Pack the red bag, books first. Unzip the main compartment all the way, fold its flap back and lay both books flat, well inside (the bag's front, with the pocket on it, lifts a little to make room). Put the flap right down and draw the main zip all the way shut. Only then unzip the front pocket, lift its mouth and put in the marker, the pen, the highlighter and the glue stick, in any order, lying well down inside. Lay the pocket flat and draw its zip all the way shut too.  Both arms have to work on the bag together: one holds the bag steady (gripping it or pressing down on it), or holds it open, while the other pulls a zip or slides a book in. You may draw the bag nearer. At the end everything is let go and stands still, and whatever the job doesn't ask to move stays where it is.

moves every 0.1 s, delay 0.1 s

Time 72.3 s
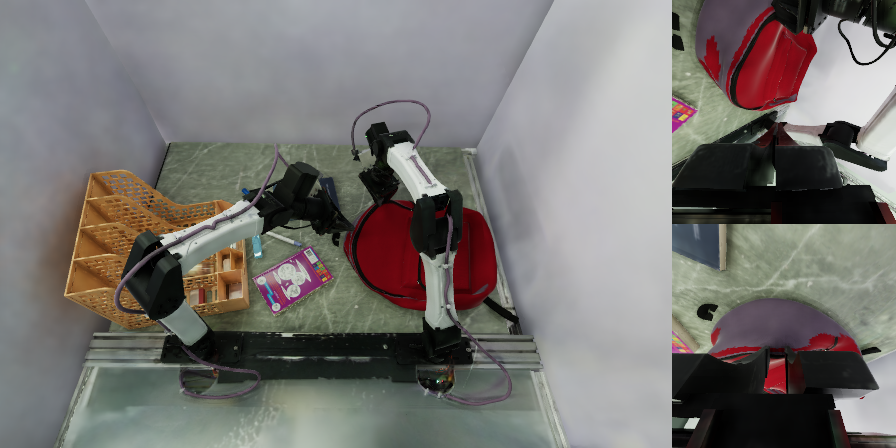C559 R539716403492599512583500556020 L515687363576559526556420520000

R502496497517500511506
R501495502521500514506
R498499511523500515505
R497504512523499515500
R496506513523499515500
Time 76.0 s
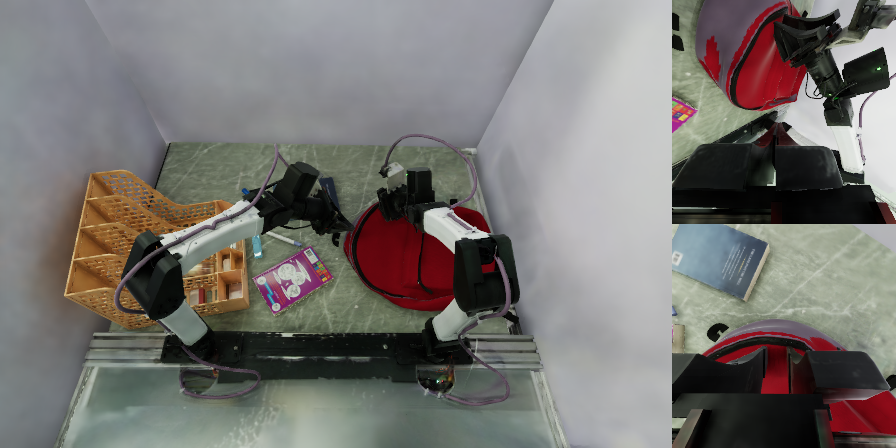C559 R541716399457564564583499556026 L515687363576559526556420520000

R500504500
R500504499
R500504499
R500504498
R500500500500500500500
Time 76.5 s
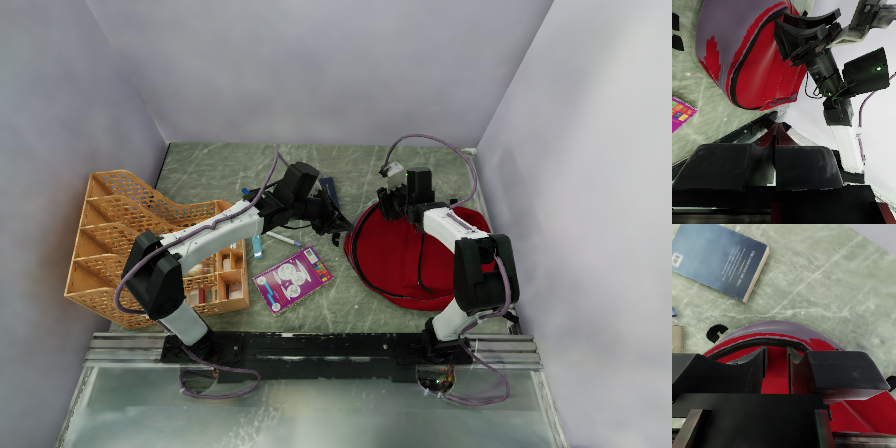C559 R541716400457563564583499556026 L515687363576559526556420520000

hold
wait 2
R500500500500500500475
R500500500500500500475
R500500499500500500484
hold
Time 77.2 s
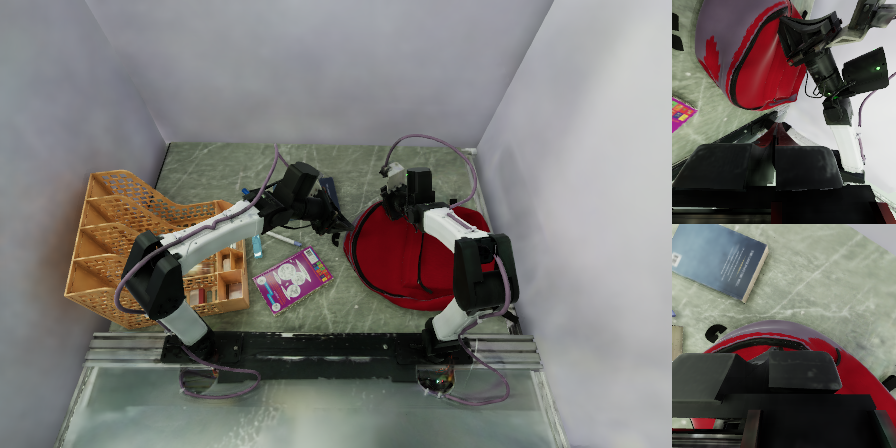C559 R541717400457563564583499556000 L515687363576559526556420520000

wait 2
R500497501
R500496502
R499497501
R499497501
R500497501
R500497502
R500497502
R499497501
R500497501
R500497501
R500497501
R500497501
R500497501
R500497501
R500497501
R500497501
R501497502
R501497501
R500497501
R499497501
R500498501
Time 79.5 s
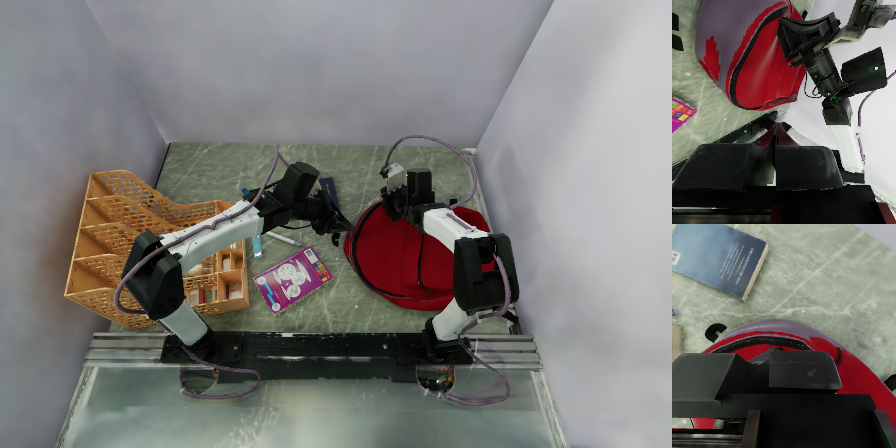C559 R541717400457564564583499556000 L515687363576559526556420520000

hold
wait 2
R500497501500500500522
R500496500499500500522
R500495500499500500537
R500495500498500500519
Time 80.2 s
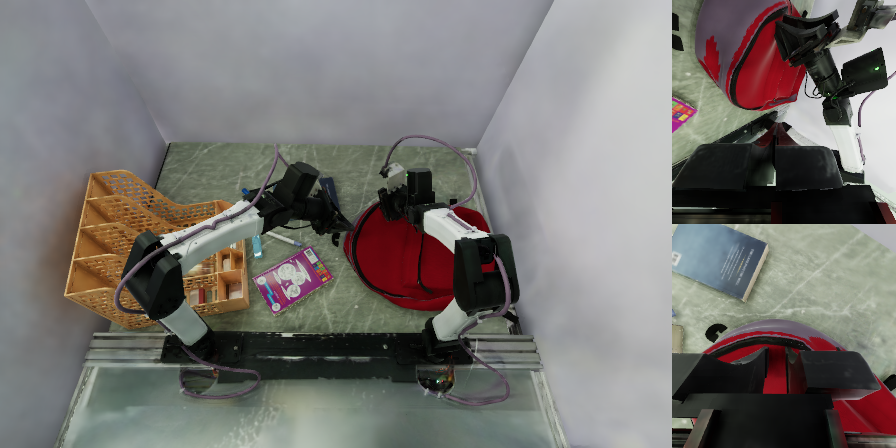C559 R541717400457563564583499556027 L515687363576559526556420520000

R500499500498500500513
R499502500
R499505500
R499508500
R500511500
R499512500
R499513499
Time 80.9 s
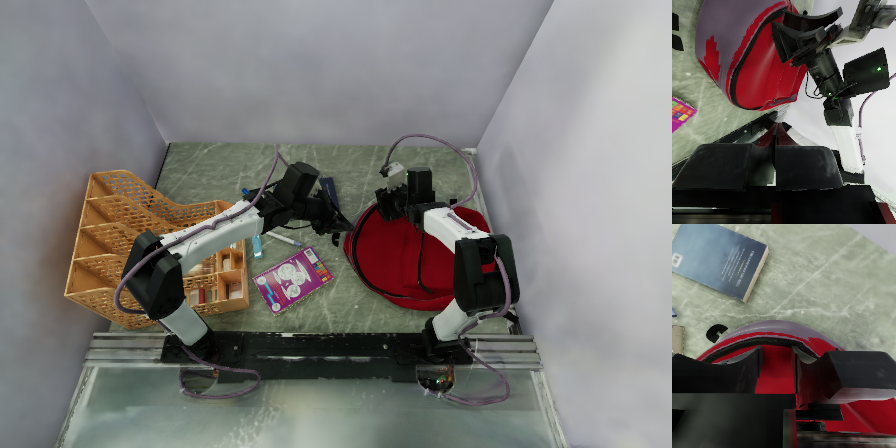C559 R541716400457562565583498556039 L515687363576559526556420520000

R500514498
R501515497497500499500
R501516496496500499500
R501516496496500499500
R501516495496500499500
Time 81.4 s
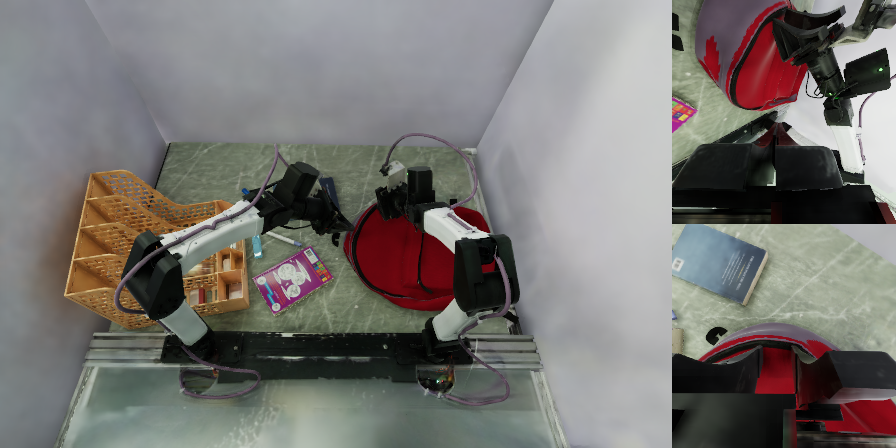C559 R541715401457562566583498556039 L515687363576559526556420520000

R501516495496500499500
R501515496496500499500
R501510497497500499500
R501510496496500499500
R501510494496500499500
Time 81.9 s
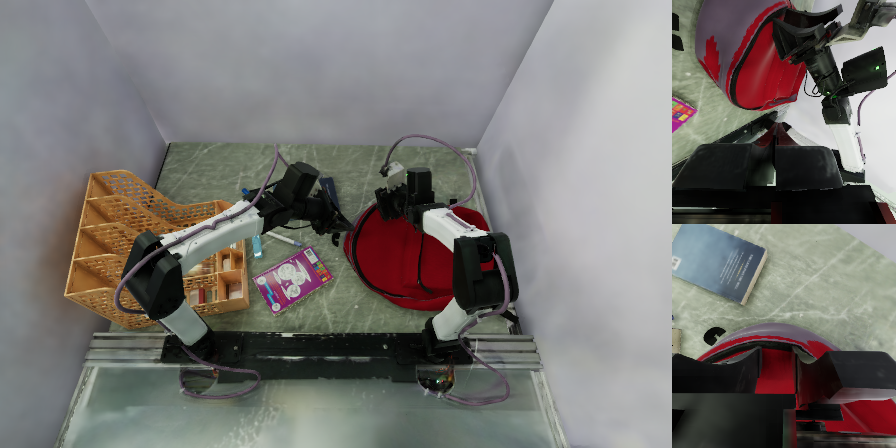C559 R541717401457562566583498556040 L515687363576559526556420520000

R501509494496500499500
R501509494496500499500
R501509494496500499500
R501509494496500499461
R501509494496500499461
R502509495496500499474
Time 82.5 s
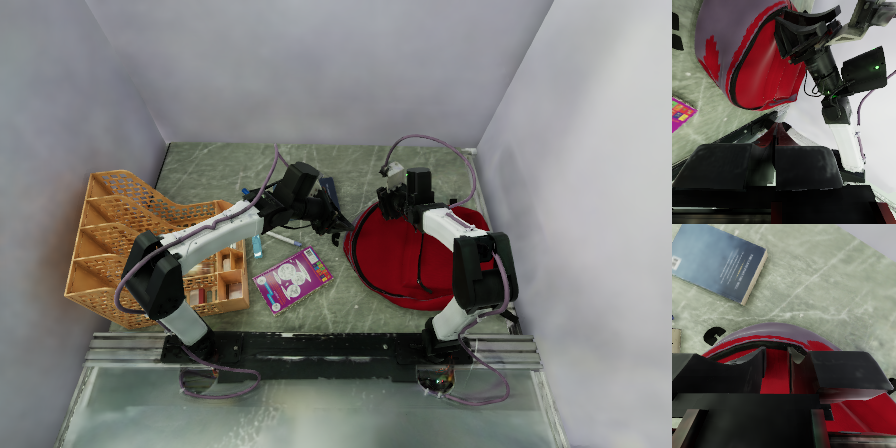C559 R541718401457562565583499556000 L515687363576559526556420520000

R502505495
R502505495
R502505495
R502504496
R502504496
R501504495
R501504496
R501504495
R501504495
R501504496
R501504496
R500497497498500500514
R500490499498500500508
R501488500498495500513
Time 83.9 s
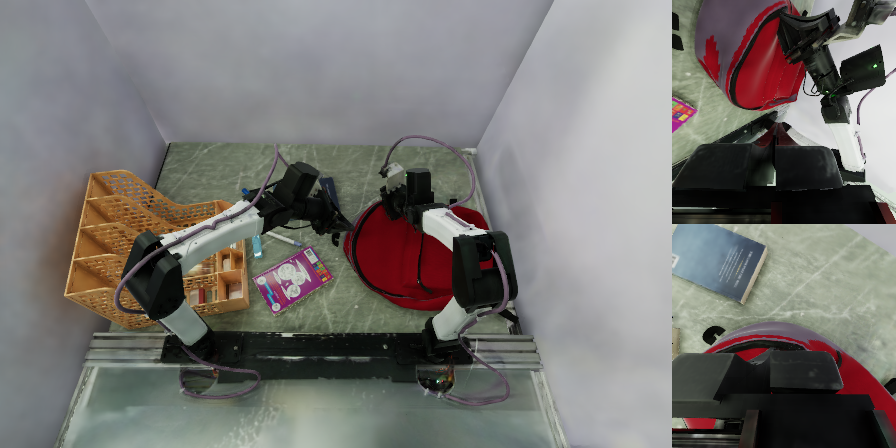C559 R542718401458563566583498555010 L515687363576559526556420520000

R498486500499488501500
R498486501500481502512
R496485503503475504508
R495483505505471505513
R493482504506469505508
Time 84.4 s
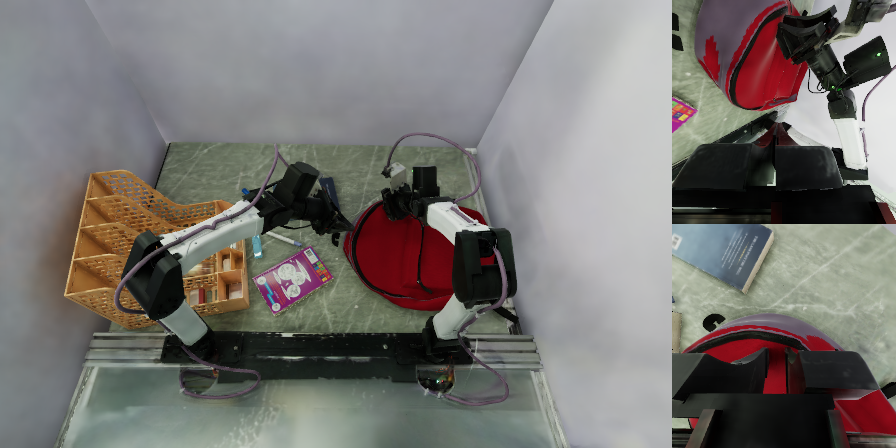C559 R544719399448567554574503567023 L515687363576559526556420520000

R493481505507468505513
R491480505508467506508
R492482505509472506508
R492484505509477506500
R492487506510484505500
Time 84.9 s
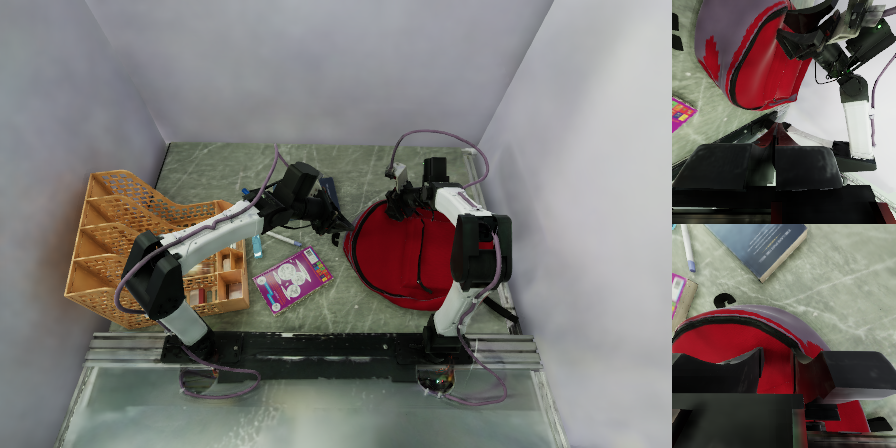C559 R545720399432564535550507586037 L515687363576559526556420520000

R492490508509490504500
R493492509508493503500
R493495509507495503500
R493498509507496503500
R493501509506496503500
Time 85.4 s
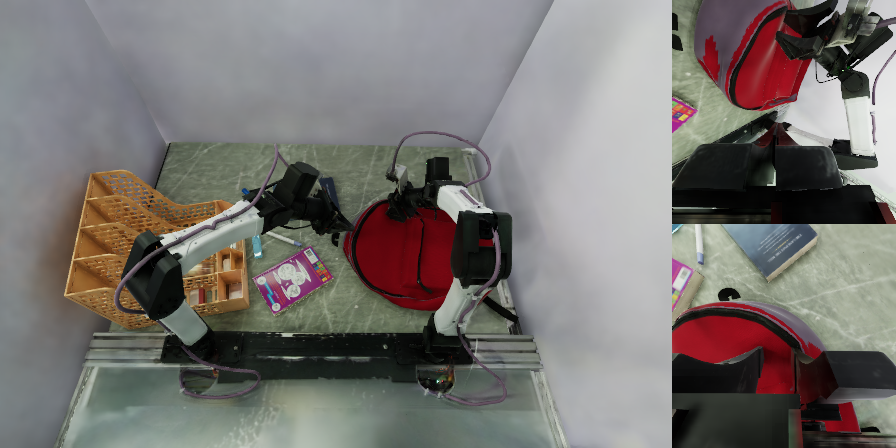C559 R545720399430563533546505589037 L515687363576559526556420520000

R493501509506497503500
R494500508506497502500
R495500507505497501500
R496501506504497501500
R496501506504498501500
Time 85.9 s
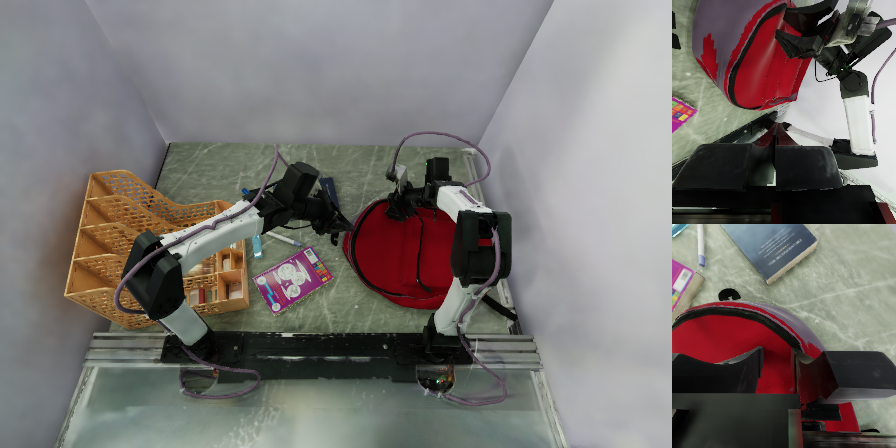C559 R545720399428561533545504589037 L515687363576559526556420520000

R496500506504498501500
R496500506504498501500
R496500506504498501500
R496500506504498501500
R496501506504498501463
R496500506504498501463
R496500504503498501476
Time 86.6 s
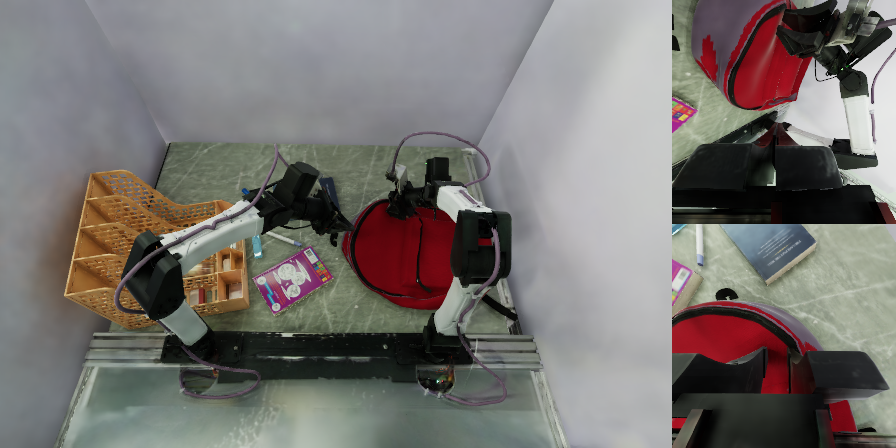C559 R545720400429561534545502589000 L515687363576559526556420520000

R496499502
R496499502
R496499502
R496499502
R496499502
R496499502
R496499502
R496499502
R496499502
R496499502
R496499502
R499493500502498501514
R502487497502498501509
R501487498503498494516
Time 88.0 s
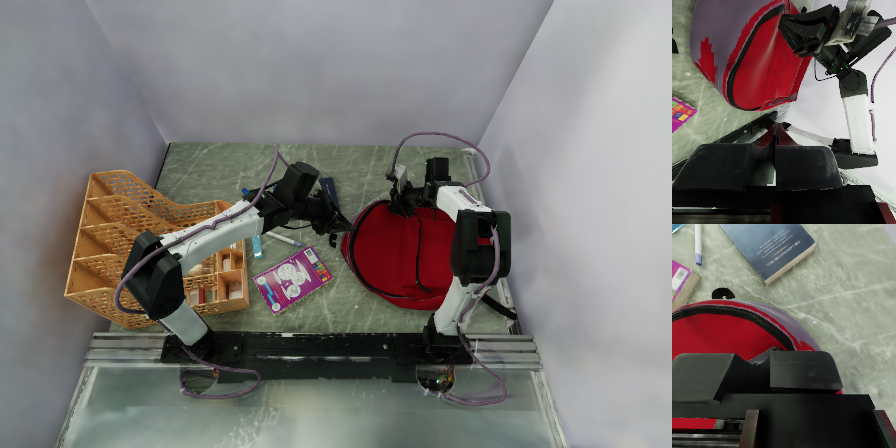C559 R544720400428561533544503590011 L515687363576559526556420520000

R501487501504499486506
R500485503505500479513
R499484506506500473509
R499484507506500471514
R499484509507500470510
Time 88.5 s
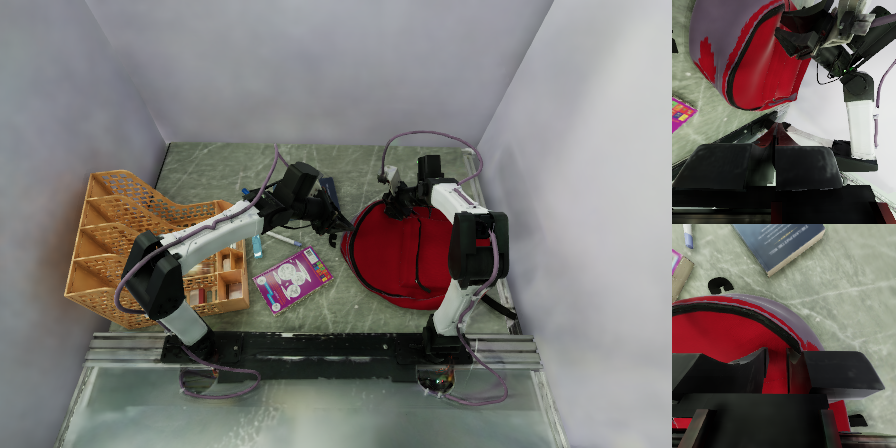C559 R543720399441574532542495591026 L515687363576559526556420520000

R500483508507500478507
R502483507506501487500
R503483507505501494500
R503483507505501497500
R502483507505501497500
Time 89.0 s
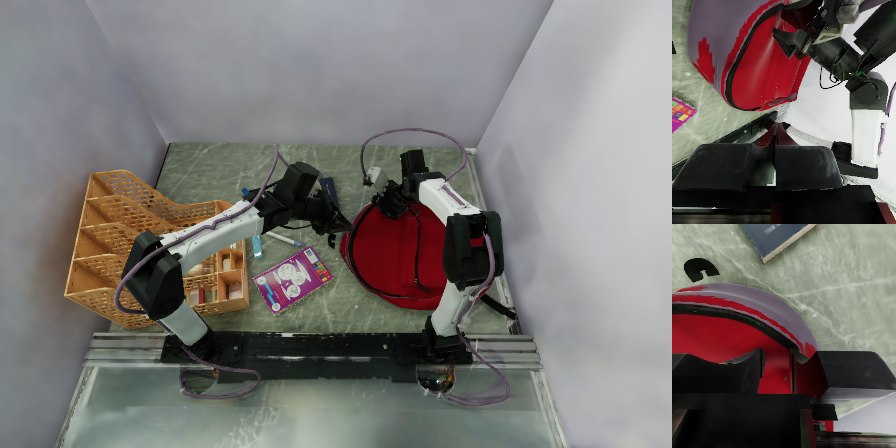C559 R543721399453582532539487591032 L515687363576559526556420520000

R502483507505501497500
R501483507505500498500
R500483508505500500500
R497482509506499501500
R496483510507499502500
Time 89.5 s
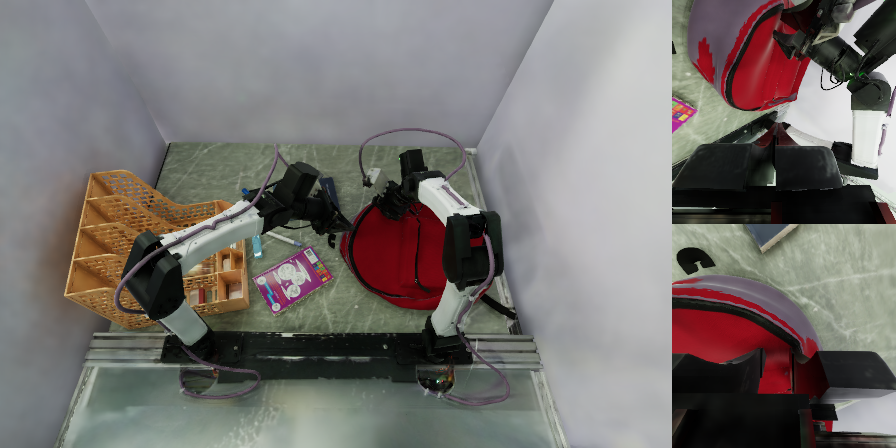C559 R544719399457585532540486591033 L515687363576559526556420520000

R496486507506499502500
R496490505504499502500
R496495505503499502500
R497499504
R497501503
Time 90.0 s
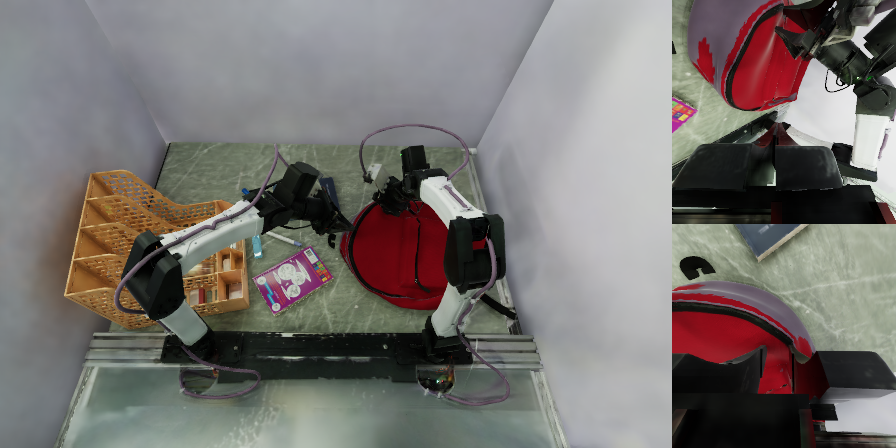C559 R544716400457583536540482590033 L515687363576559526556420520000

R497501502
R498502500
R498502499
R499503499
R500503498
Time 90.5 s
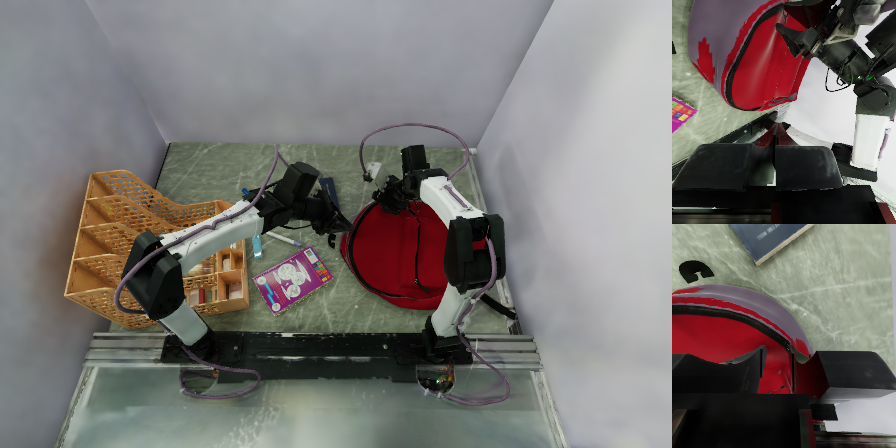C559 R543716401456582536539481590033 L515687363576559526556420520000

R500503499
R501503499
R501503499
R501503499
R501503499
R500505500
R498507501
R497509502
R496511503
R496514502
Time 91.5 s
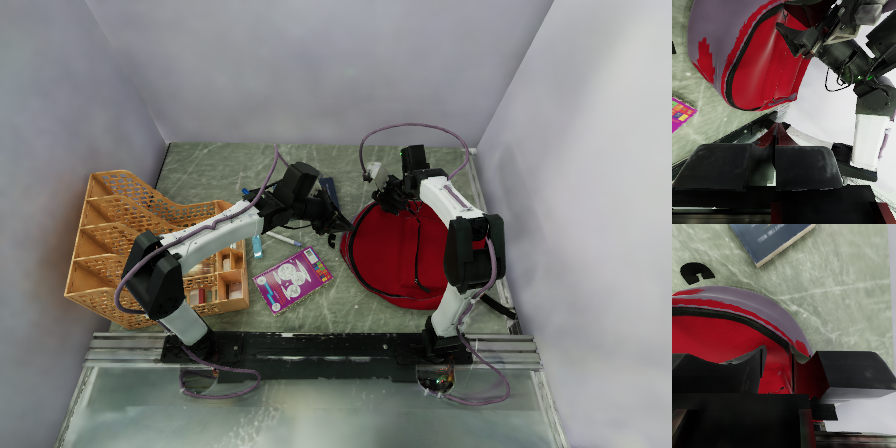C559 R542716402455581537539481590033 L515687363576559526556420520000

R496515502
R496515502
R496515502
R498514500
R499512499497502499500
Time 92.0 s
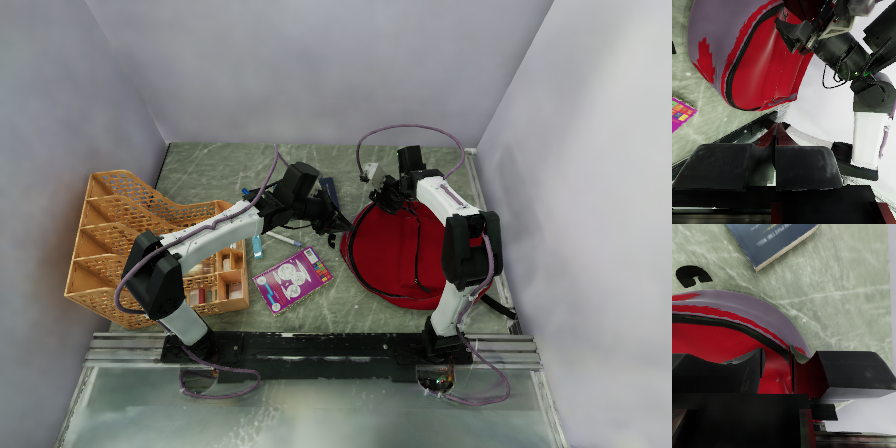C559 R541718403454581537538480591033 L515687363576559526556420520000

R501510499497502499500
R501510498497502499500
R501510498497502499500
R501509498497502499500
R502508498498502499500
R502508498
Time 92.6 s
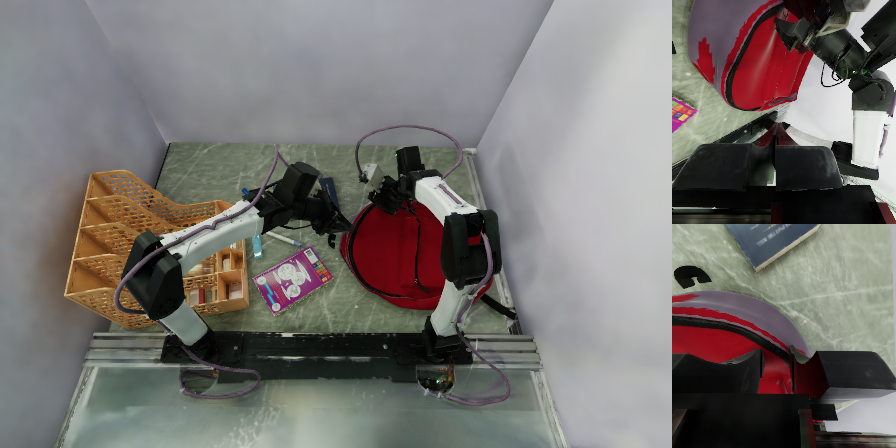C559 R541719403454581536538481590033 L515687363576559526556420520000

R502507498
R502507498
R500500500500500500500
hold
hold
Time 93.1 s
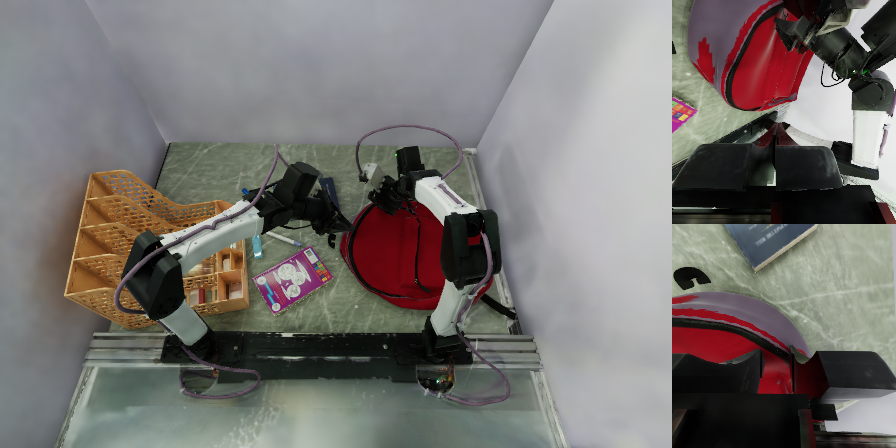C559 R541719403455581537539481590032 L515687363576559526556420520000

hold
R501502500500500500493
R501504500500500500493
R501504500500500500469
R502504501500500500474
R502503501500500500484
R502503499500500500493
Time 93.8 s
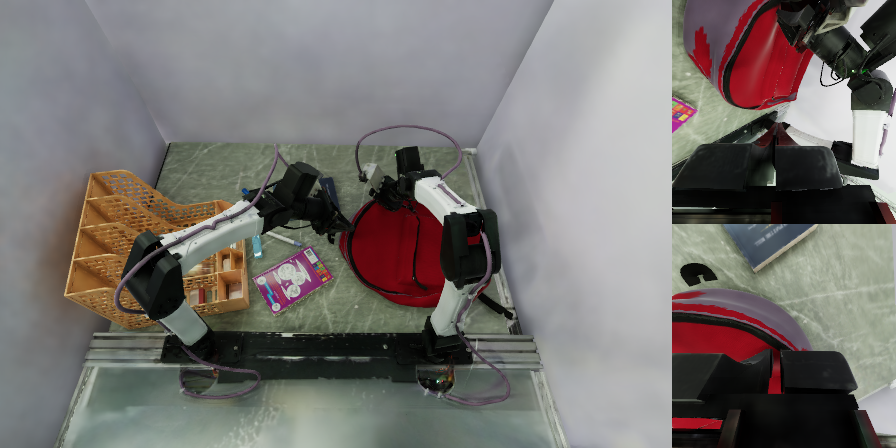C559 R540719403455581537539481590009 L515687363576559526556420520000

R502503499500500500493
R502503499500500500493
R501503499
R502503499
R502503499
R502503498
R501503498
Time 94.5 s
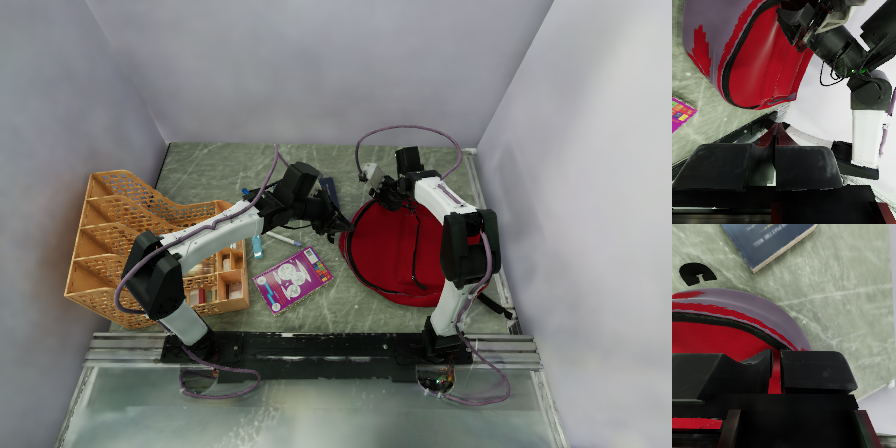C559 R540719404455581538539480590009 L515687363576559526556420520000

R502503497
R502502497
R501501498494500494493
R501499499489501489493
R501499498484502483493
R502500494481502480493
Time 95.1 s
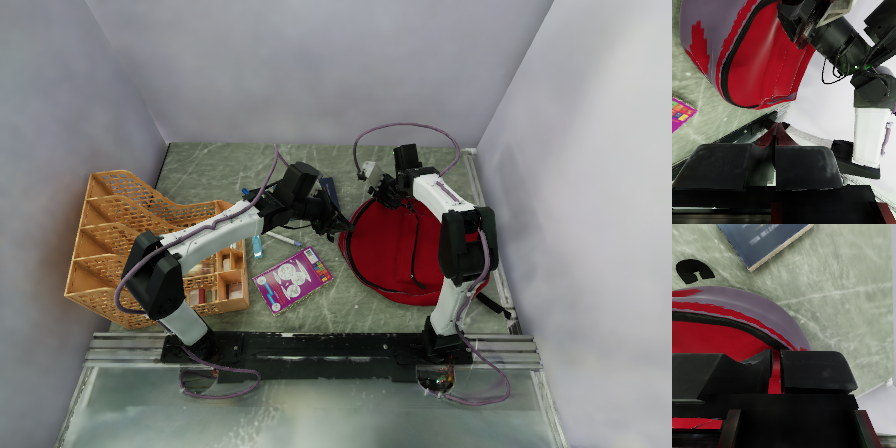C559 R540719408462586534538481590009 L515687363576559526556420520000

R504500487479503479493
R507500482478503479493
R508500479478504479493
R509500478478504479493
R509501477480504479493
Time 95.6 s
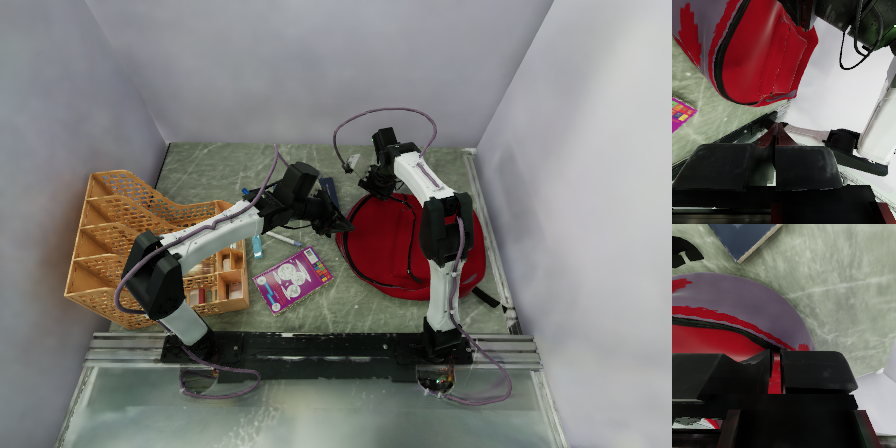C559 R539718409484597519538488592009 L515687363576559526556420520000

R509501477482504480492
R508502478485503485492
R508502478487502490492
R507503479489501494492
R507503480490501496492
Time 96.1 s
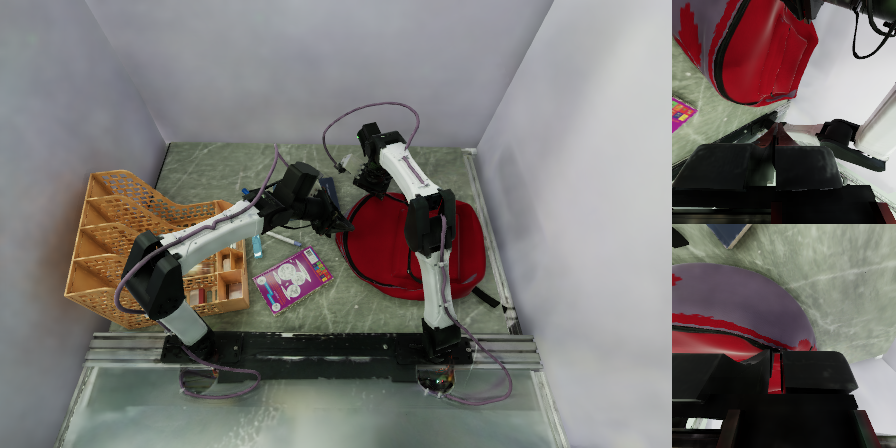C559 R539718409495599514539489591009 L515687363576559526556420520000

R507503480490501496492
R507503480490501496492
R507503480490501496492
R507503480490501496492
R505502483490505498492
R504502486490509500492
R502501488492513503492
R500500492495515506492
R499500493496517508492
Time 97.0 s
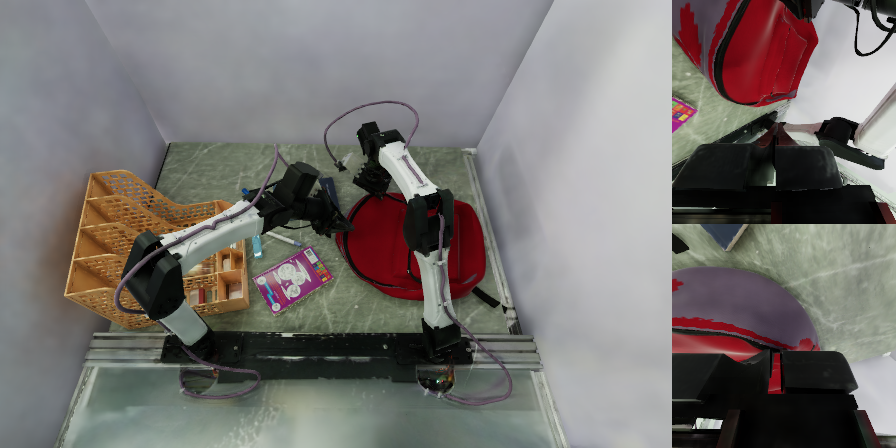C559 R539718409496599513546491588009 L515687363576559526556420520000

R498500494496518509492
R497500494495518509492
R497500493494518508493
R497500493494518509493
R497500493495518509493
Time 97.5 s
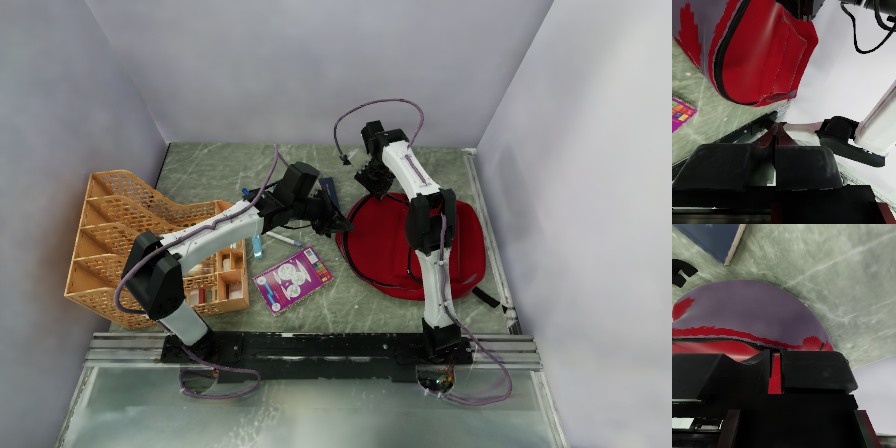C559 R538718408490599512563497578009 L515687363576559526556420520000

R497500494496518509493
R497500493497518509493
R497500493498518509493
R496500494499518509493
R496500493498518509493
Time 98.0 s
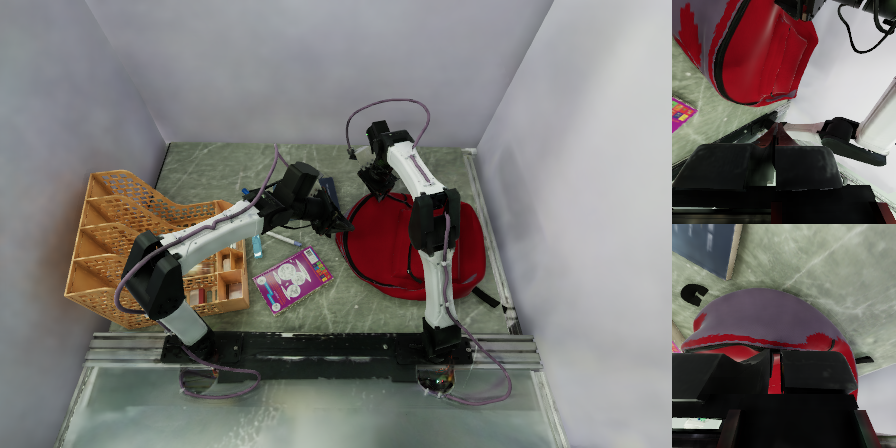C559 R538719408485598514577503564009 L515687363576559526556420520000

R496500493498518509493
R496500493498518509493
R496499494498517509493
R495499493498517509493
R495499493498517509493
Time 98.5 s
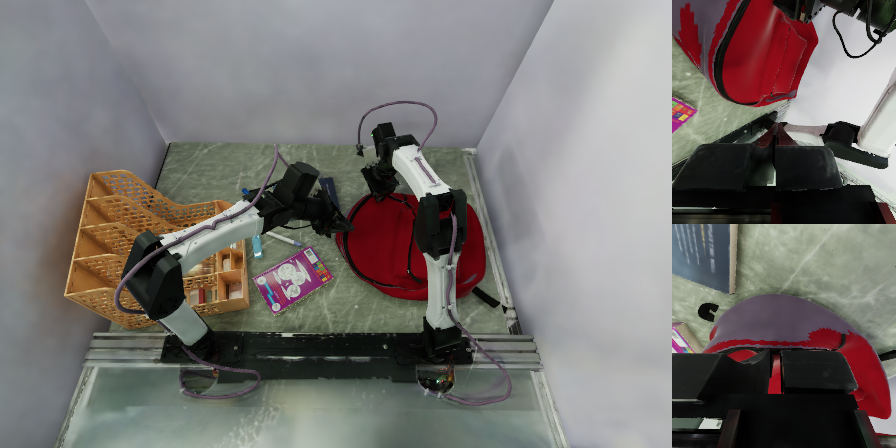C559 R537719407480596519588509547009 L515687363576559526556420520000

R495499493499517510493
R495499493498517510493
R495499493498517510493
R494499493497517510493
R494499493497517510493
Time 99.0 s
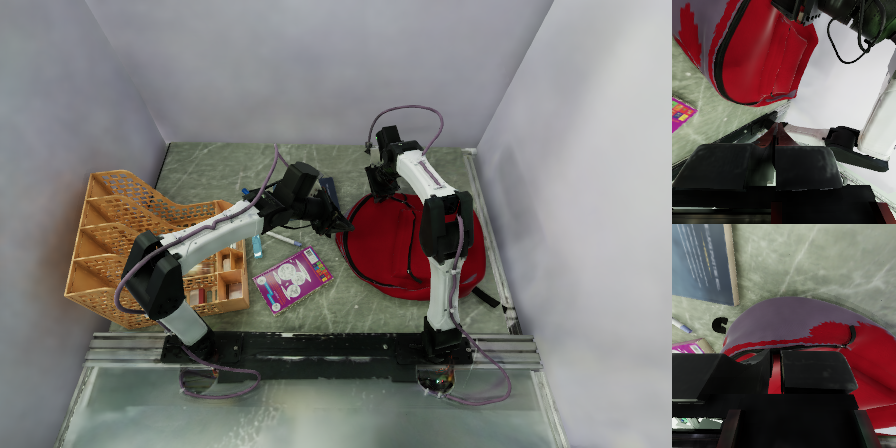C559 R536719407477594526595515528009 L515687363576559526556420520000

R494499493497516511493
R494499493498516511493
R493500494498517511493
R493500494498517511493
R493500494497517511493
